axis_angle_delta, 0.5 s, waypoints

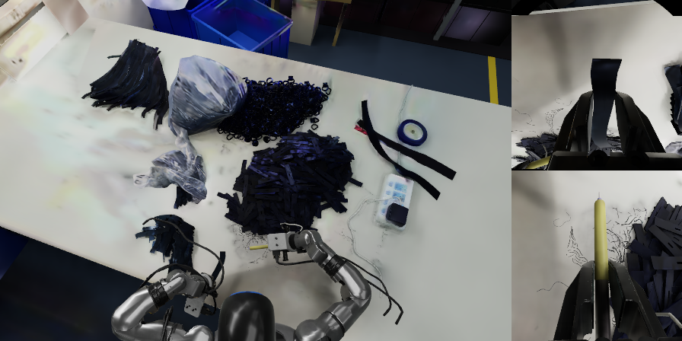R 288 -58 96, 7 68 -73, 98 7 16, 12. L 176 147 85, 17 -9 -98, 41 91 -1, 20. Camera 37 -22 1091, 48 1 -88, -3 -100 -2

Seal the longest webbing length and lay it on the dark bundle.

right position: -2.6 -3.6 -0.7; rotation: 0.02 0.00 -1.00 39.6; gripper: 0.0
left position: 6.7 9.2 -0.5; rotation: -0.01 -0.28 0.96 11.4; gripper: 0.0
